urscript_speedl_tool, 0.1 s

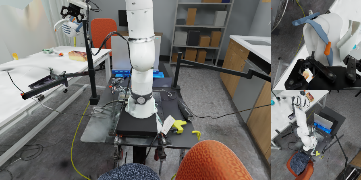R -453 133 1173, -43 90 -3, -82 -40 -41, 79. Camera 563, 0 48 88, 100 -1 0

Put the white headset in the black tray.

speedl(in_tool([0.012, 0.099, 0.104, -0.01, -0.11, 0.32]), a=5)
rq_move(142)
